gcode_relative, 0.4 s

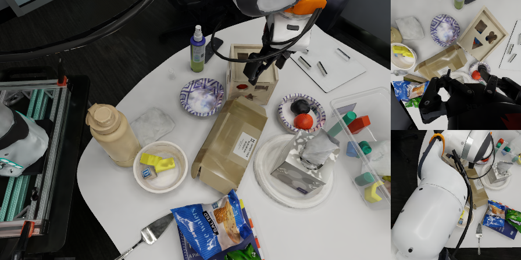R 687 77 229, 0 0 -100, 85 52 0, 87. Camera 479 -322 739, 3 45 -89, 100 -7 0

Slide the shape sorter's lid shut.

M2
